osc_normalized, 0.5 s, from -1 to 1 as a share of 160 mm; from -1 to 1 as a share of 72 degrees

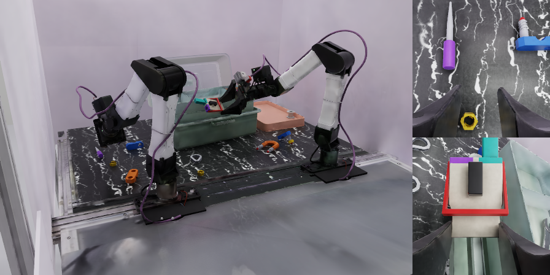R 309 -16 179, 13 97 -18, 82 -1 58, 49. L 350 415 78, 88 -3 -47, 3 -99 12, 41. Camera -919 553 583, 86 -35 -37, -38 -93 0

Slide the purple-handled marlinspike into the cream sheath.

[0.001, 0.000, 0.004, -0.003, -0.001, 0.000, 0.88, 0.048, 0.011, -0.167, 0.003, 0.005, 0.001, 0.09]
